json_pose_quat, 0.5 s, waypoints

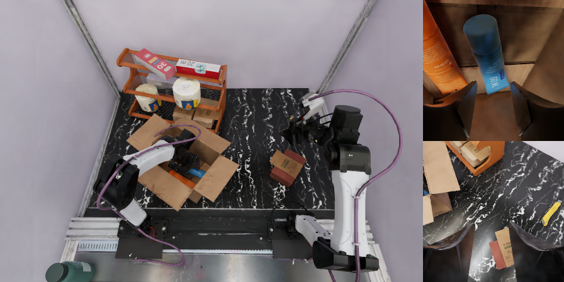R 263 -236 353, 74 52 -42, 58 -82 0, 44. L 245 109 46, 12 -10 -99, 86 -48 15, 48. Camera -159 2 975, 51 3 -86, 1 -100 -2
{"right": {"position": [0.263, -0.236, 0.353], "rotation": [0.161, -0.804, -0.256, -0.512], "gripper": 0.044}, "left": {"position": [0.245, 0.109, 0.046], "rotation": [0.071, 0.861, 0.503, 0.027], "gripper": 0.048}}

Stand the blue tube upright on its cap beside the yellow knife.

{"left": {"position": [0.252, 0.107, 0.017], "rotation": [0.069, 0.862, 0.502, 0.025], "gripper": 0.050}}
